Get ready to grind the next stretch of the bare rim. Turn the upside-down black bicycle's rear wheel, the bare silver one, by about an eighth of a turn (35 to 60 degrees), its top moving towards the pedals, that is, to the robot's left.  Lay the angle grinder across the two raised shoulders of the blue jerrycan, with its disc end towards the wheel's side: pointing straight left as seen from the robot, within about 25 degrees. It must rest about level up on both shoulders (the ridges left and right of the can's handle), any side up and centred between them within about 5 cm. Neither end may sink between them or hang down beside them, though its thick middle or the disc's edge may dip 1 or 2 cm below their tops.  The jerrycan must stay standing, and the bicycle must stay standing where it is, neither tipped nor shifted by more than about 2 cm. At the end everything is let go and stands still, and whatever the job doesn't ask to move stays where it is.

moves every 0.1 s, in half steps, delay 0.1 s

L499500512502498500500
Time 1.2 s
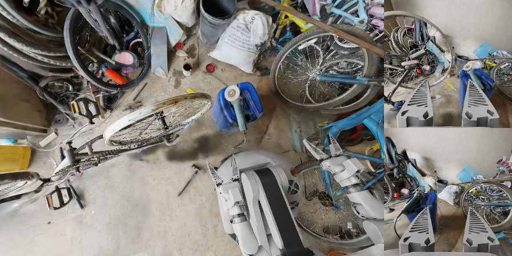C580 R667698275480538590597497523119e683648113 L539692246478532592597498524119e592650091

L498502526504498501500
L495504544508498502490e450554512
L494504560510496502490e435570521
L501504572512496503485
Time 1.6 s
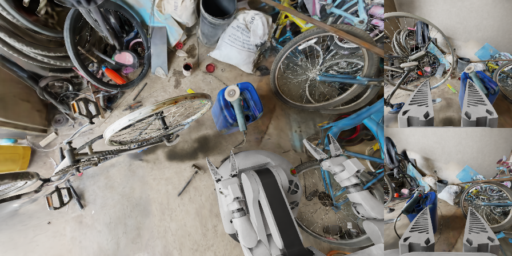C580 R667698275480538590597497523119e683648113 L537693254475527593596498527109e587658095

L498500576514496503490
L494498568512496503500e458568547
L494496568512494503489e451564550
L499500574512496503489
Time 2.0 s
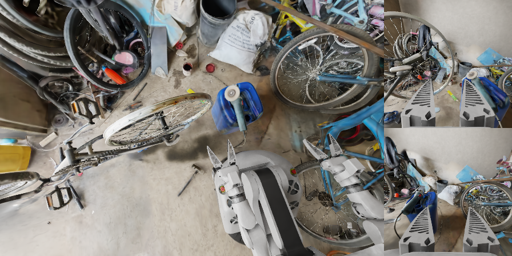C580 R667698275480538590597497523119e683648113 L537694268470520593595497531091e581671104

L496498577514496503495
L494496548509498504500
L494496548509496504489e473534543
L493500562512494503489e469542558
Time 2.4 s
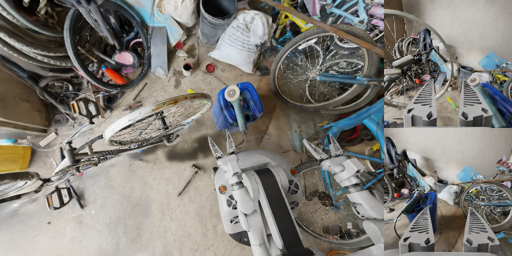C580 R667698275480538590597497523119e683648113 L535694279467512594594497533079e576681115

L496498575514496503495
L496496549508498502500
L494496548508496502490
L494500558510494502490
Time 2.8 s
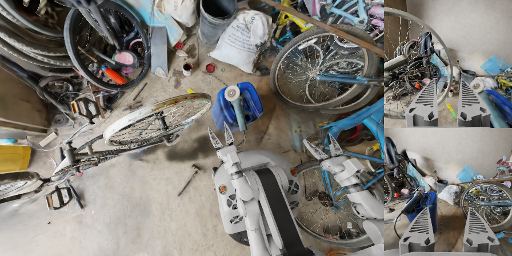C580 R667698275480538590597497523119e683648113 L535695290465506593593496536068e572687125

L496498561512496503500e477528562
L497494538508498502500e474516541
L498496533506498501493
L498498533506498501493
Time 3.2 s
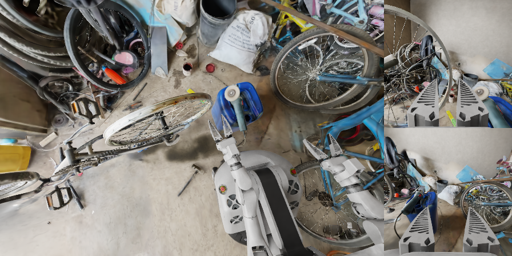C580 R667698275480538590597497523119e683648113 L534695299462500593593495538060e570691134

L497498530506498501500
L496498524
L499498520504498501500
L499496512e484504515
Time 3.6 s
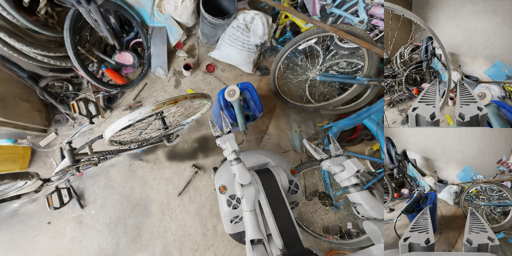C580 R667698275480538590597497523119e683648113 L534695304461497592592494539056e569693140

L500498510e481502512
L498500510
L499500512502498500500
L499502512
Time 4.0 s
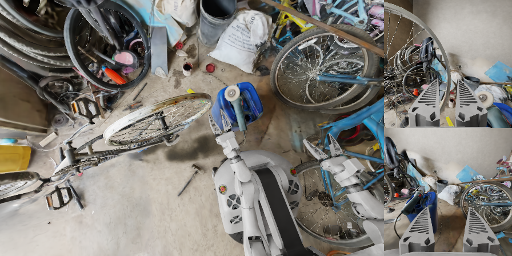C580 R667698275480538590597497523119e683648113 L533695306460496592592495539056e567694142

L501500513
L500498508
L500498502
L500498500
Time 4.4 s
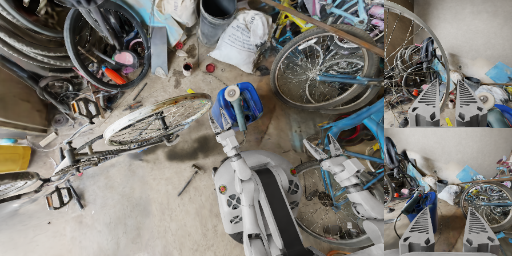C580 R667698275480538590597497523119e683648113 L533695308460496592592494539056e567694144

hold
L496496509502500500495
L491494518502500499495
L487492530503500497495
L486492534
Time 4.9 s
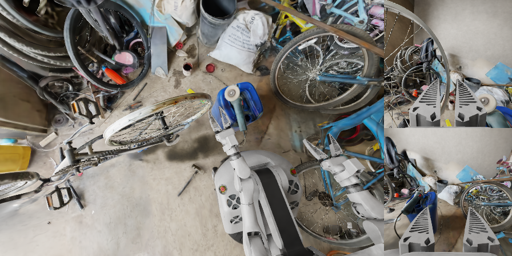C580 R667698275480538590597497523119e683648113 L532694311460495592592493539050e566694147

L490496524
L491498520500500498495
L491502518499500498495
L493500519
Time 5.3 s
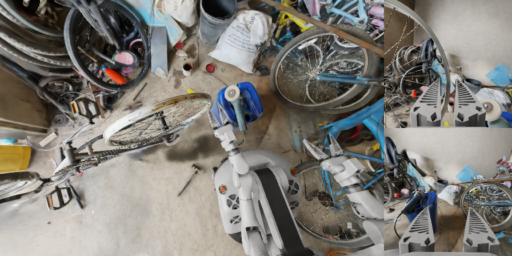C580 R667698275480538590597497523119e683648113 L530693315460495592592493540044e565695151

L494500515e484500515
L495502511e483500510
L496502509500500500495
L495504511500500498495
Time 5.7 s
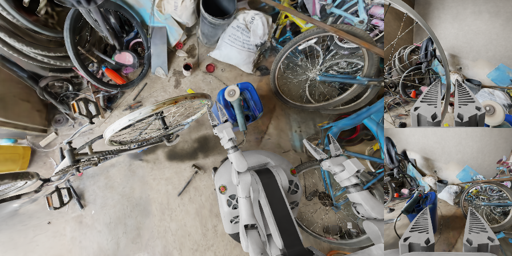C580 R667698275480538590597497523119e683648113 L529693318460495592592492540041e563695154

L495502511
L495498511
L496498507500500500495
L497502503500500500495
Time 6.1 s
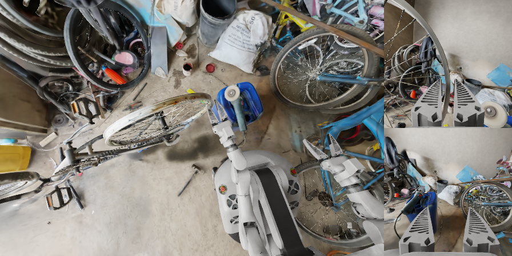C580 R667698275480538590597497523119e683648113 L529692320460495591591492540036e563695156

L498504500500500498495
L498502500500500498495
L498500500500500500495
L500500500500500500495
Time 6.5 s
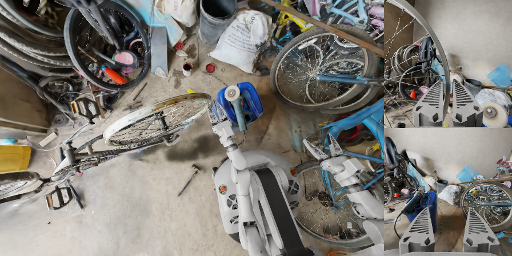C580 R667698275480538590597497523119e683648113 L528693320460495591591492540028e562695156

L500502500500500500495
L500502500500500500495
L500500500500500500495
L500500500500500500495
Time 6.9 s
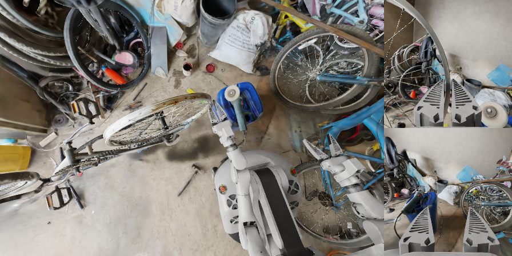C580 R667698275480538590597497523119e683648113 L528693320460495591591492540019e562695156

L500500500500500500495
L500500500500500500495
L500500500500500500495
L500500500500500500495
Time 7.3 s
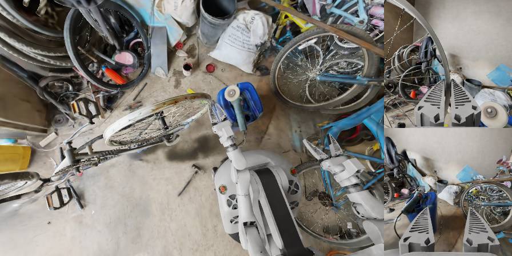C580 R667698275480538590597497523119e683648113 L528693320460495591591492540017e562695156

L500500500500500500509
hold
hold
hold
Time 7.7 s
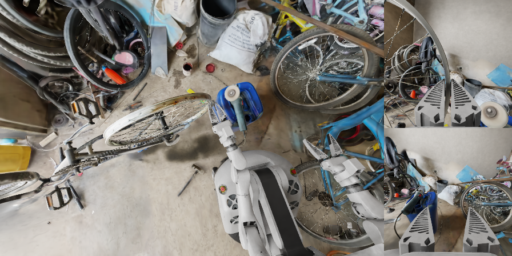C580 R667698275480538590597497523119e683648113 L528693320460495591591492540017e563695156

L498482500504500493500
L497464497505502487500
L493444494509502482500
L492436492510500478500
L486428490512500474500
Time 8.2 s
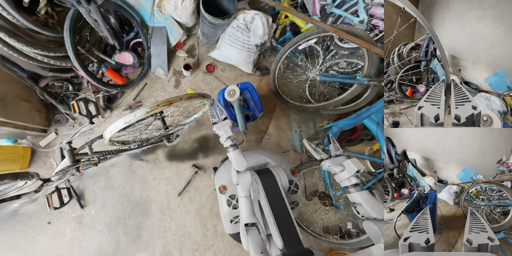C580 R667698275480538590597497523119e683648113 L527684319460495592590478538017e565695155

L482422488513502470500
L475418484514502468500e500500502
L471414483514502468500e493500504
L465416481513502470500
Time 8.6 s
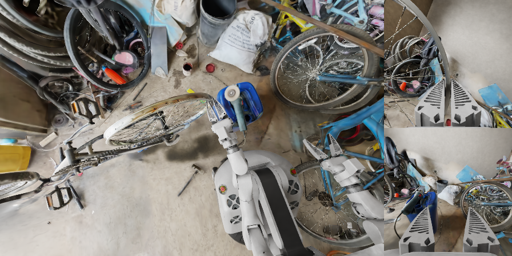C580 R667698275480538590597497523119e683648113 L522668316460496592582454533017e567695156

L460416478516500469500
L458422477516500469500
L456428477513500470500e483500519
L458440479512502474500e470500515
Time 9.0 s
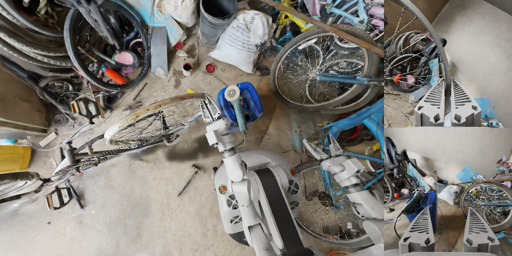C580 R667698275480538590597497523119e683648113 L513653311460496591569432527017e568696159

L460444480511502480500
L467456484509500482500
L472464487506500483500e476500513
L487478493504502491500e473500502
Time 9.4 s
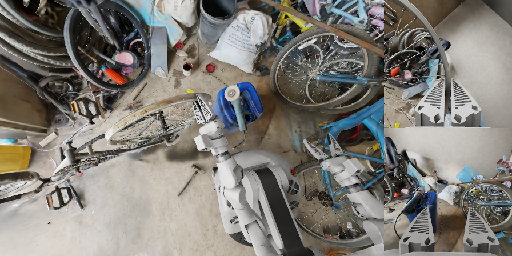C580 R667698275480538590597497523119e683648113 L505646307460496592558421522017e565696161

L495486497
L502494500
L504494501
L502494500
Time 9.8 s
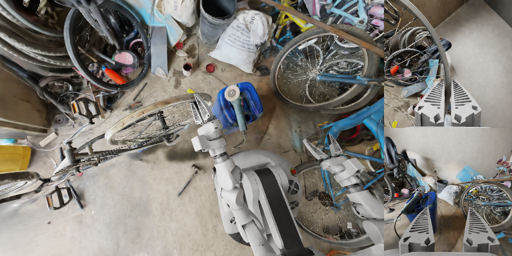C580 R667698275480538590597497523119e683648113 L504645307460496592558421522017e563696162

L502494500
L502496500
L502496500
L502496500501500502524
L502496500500500502524
L498502500498498500512
hold
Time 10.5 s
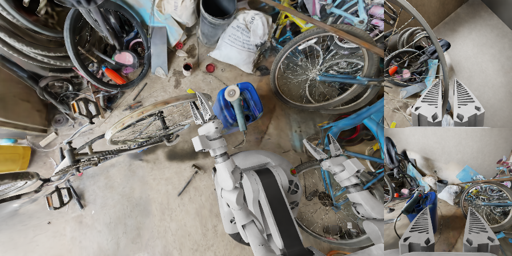C580 R667698275480538590597497523119e683648113 L505644307460495592558421521040e563696162

hold
hold
hold
L505502489
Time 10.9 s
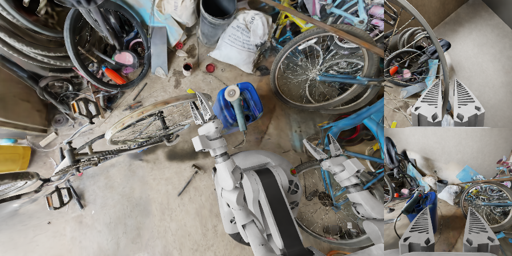C580 R667698275480538590597497523119e683648113 L505644307460495592558421521040e563696161

L510502478
L516506459500500500505e495498445
L521506446500500500506e495496427
L525510438498500500508
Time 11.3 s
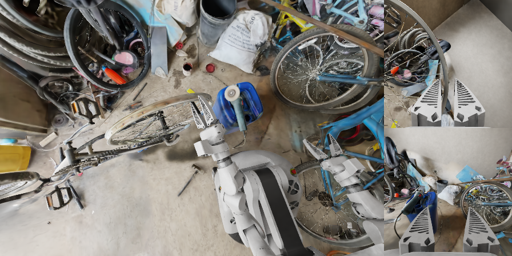C580 R667698275480538590597497523119e683648113 L508643300460494591558422521044e564695154

L527510441498500500505
L524510450
L513508472e491490453
L510506476e483490459
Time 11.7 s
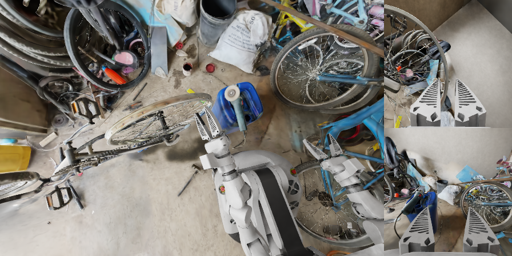C580 R667698275480538590597497523119e683648113 L512644290459495591558422522048e566693142

L514504475
L514504475
L511504480
L508502483
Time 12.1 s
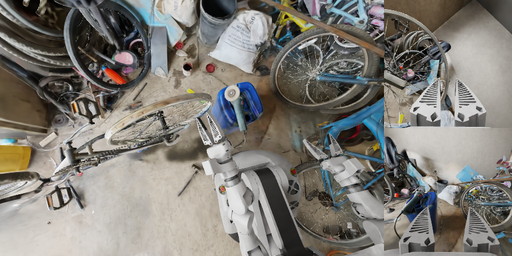C580 R667698275480538590597497523119e683648113 L514645286459495591558422522048e565692135

L504502491e489492479
L504502493500502500506e484492480
L506504491500502500506
L507502489
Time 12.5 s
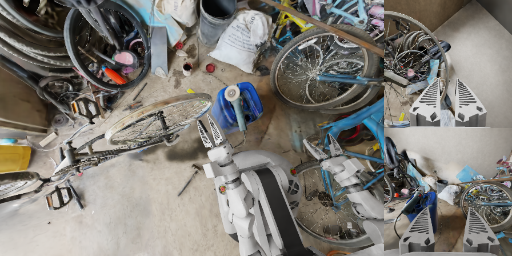C580 R667698275480538590597497523119e683648113 L515645284460495591558422522053e564690132

L507500489
L505500489
L502502492
hold
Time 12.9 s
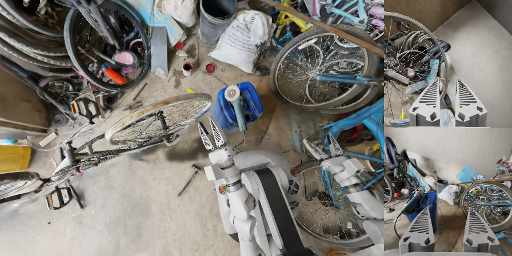C580 R667698275480538590597497523119e683648113 L516645282460495592558422521053e565689129

hold
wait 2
R495504511
R490506522498500500500
R481508545496500501500
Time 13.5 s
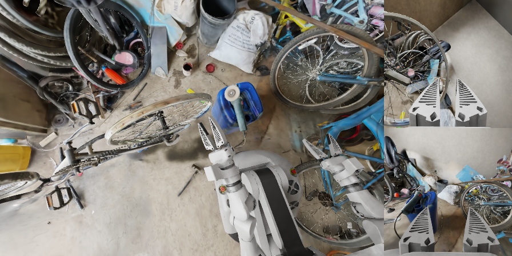C580 R666700276480539590597498523119e683653116 L516645282460495592558422521053e565689129

R475508560496500501500
R472506571496498501494
R471506575496498501494
R472500571
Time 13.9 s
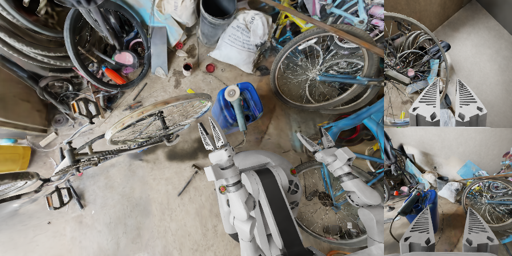C580 R662704287479544587597499523113e682670129 L516645282460495592558422521053e565689129

R471502569498500501500
R470508571493500502500
R469506575495498503500
R478496550e493540570
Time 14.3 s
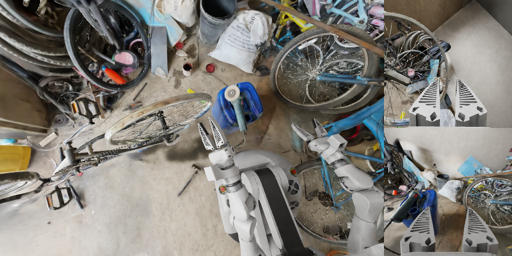C580 R657707300479548585597501523112e679684147 L516645282460495592558422521053e565689129

R476500548498498501492
R475512560494500501492
R468508572496500501500
R478498548
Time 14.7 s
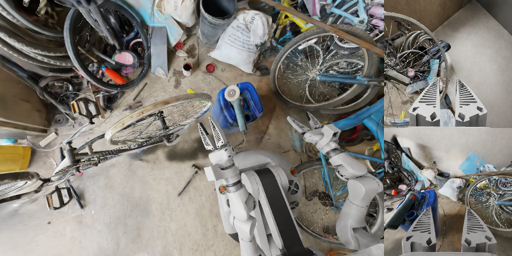C580 R652710311478551583597502524104e676691163 L516645282460495592558422521053e565689129

R471500542496498501500
R458512547491498502500
R456506553493500502500
R448506537491500502493
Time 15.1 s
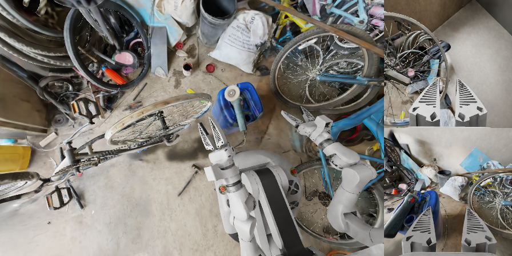C580 R645713319477555580597504524104e670694176 L516645282460495592558422521053e565689129

R437508524489498502493
R434508519489498502500
R434508517487500501500
R425510511485498503500e536502591
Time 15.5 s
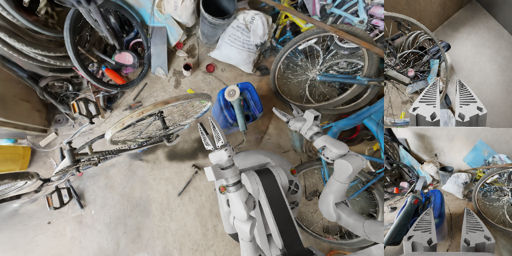C580 R632716322475560576597508525097e665694187 L516645282460495592558422521053e565689129

R433510513484498498500e530500598
R460506513488500497500e520498577
R450506512488500497493e490490567
R442504517490500500493
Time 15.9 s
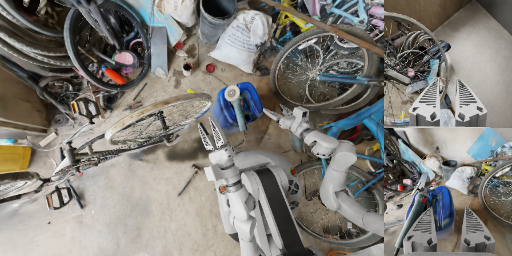C580 R622720322476567570597510524094e665694198 L516645282460495592558422521053e565689129

R426504515489498503500
R451500509493498502500
R451500509494498501500
R435508507489498502500
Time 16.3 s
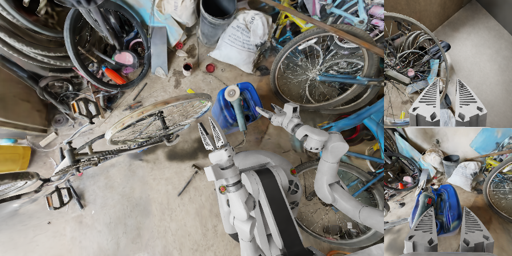C580 R611722324475572565596512523090e658691206 L516645282460495592558422521053e565689129

R420508509487498503500
R447500506493498502500
R447498506493496502494
R440508508489498502494
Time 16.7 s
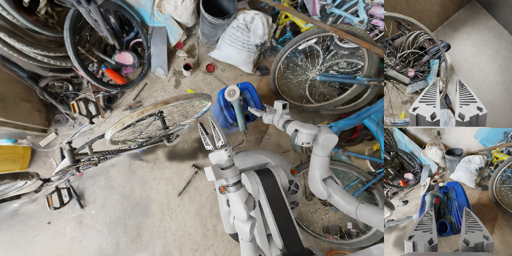C580 R600725324474576559596515523087e650686210 L516645282460495592558422521053e565689129

R434504509491498502500
R457498506
R467498508498500501500
R469500509496500501500
